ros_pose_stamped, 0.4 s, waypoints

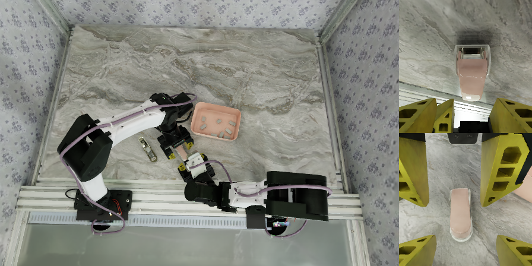R 142 -2 37, 73 47 -50, 54 -84 0, 54. L 174 33 52, -40 -25 -88, 57 -82 -2, 52. Camera -31 -37 909, 31 0 -95, 3 -100 0
right_pose: {position: {x: 0.1415, y: -0.0021, z: 0.0374}, orientation: {x: -0.830, y: -0.242, z: -0.481, w: 0.143}}
right_gripper: {position: 0.0536}
left_pose: {position: {x: 0.1743, y: 0.0330, z: 0.0519}, orientation: {x: 0.925, y: 0.293, z: -0.234, w: 0.062}}
left_gripper: {position: 0.0515}

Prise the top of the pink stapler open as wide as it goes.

right_pose: {position: {x: 0.1497, y: 0.0112, z: 0.0222}, orientation: {x: -0.826, y: -0.268, z: -0.472, w: 0.148}}
right_gripper: {position: 0.0539}
left_pose: {position: {x: 0.1711, y: 0.0248, z: 0.0403}, orientation: {x: 0.923, y: 0.298, z: -0.234, w: 0.071}}
